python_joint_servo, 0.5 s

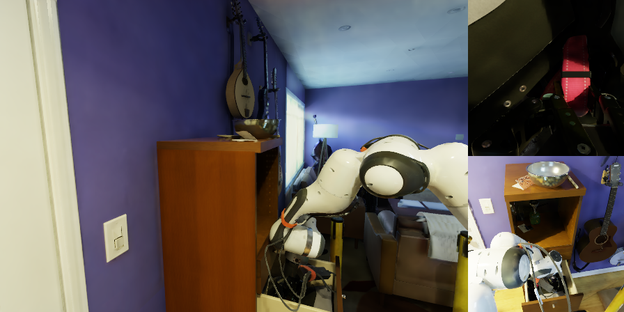R joints 20 39 -22 -118 62 145 -36, 573 13 -22, 8 30 -95, 24 92 31, 28. Camera 142 705 643, 70 -70 -12, -71 -70 -2
arm.servo_j([0.353, 0.680, -0.381, -2.061, 1.083, 2.536, -0.623])
arm.gripper.move(0.028)

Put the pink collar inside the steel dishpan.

arm.servo_j([0.444, 0.322, -0.538, -2.257, 0.827, 2.499, -0.418])
arm.gripper.move(0.000)
